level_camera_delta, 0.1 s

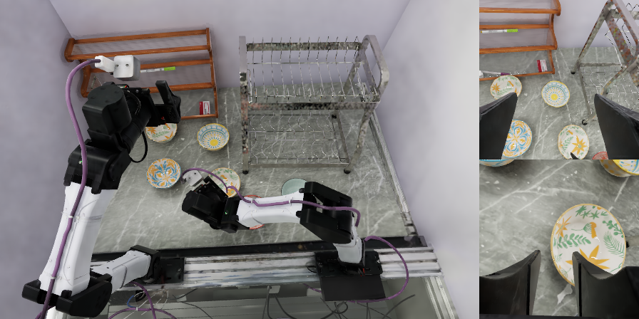R -105 886 390, -34 53 78, 77 -32 56, 38. L -195 525 473, 17 19 97, 98 -17 -14, 90. Camera 973, -1 86 50, 100 1 0

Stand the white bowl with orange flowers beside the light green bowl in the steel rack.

R498500501500500501499
